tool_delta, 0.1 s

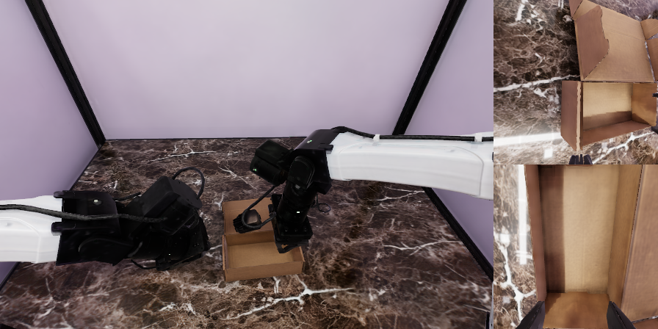R 69 494 323, -16 99 0, -9 -2 100, 51. L -93 465 288, 40 81 43, 87 -49 12, 0. Camera 580, -1 65 76, 100 1 0

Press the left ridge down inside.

R499497503503500500501 L500500500
